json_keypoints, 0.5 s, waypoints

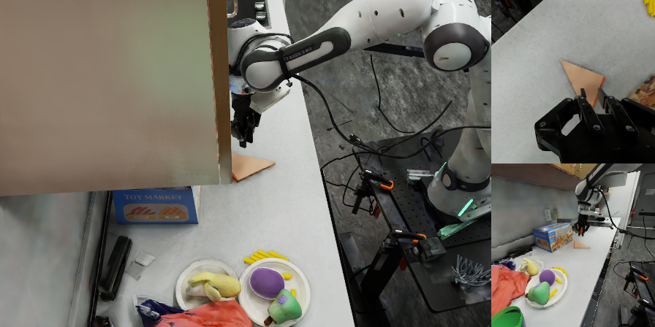R 601 -210 104, 2 26 -96, 76 63 19, 28. Camera 793 631 1064, -14 -61 -78, -98 21 1
{"arm": {"points": [597.9, -242.2, 219.3, 582.3, -225.6, 99.0, 619.0, -195.3, 108.2]}}

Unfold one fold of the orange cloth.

{"arm": {"points": [647.4, -284.6, 190.6, 626.6, -250.6, 74.9, 668.7, -227.8, 84.3]}}
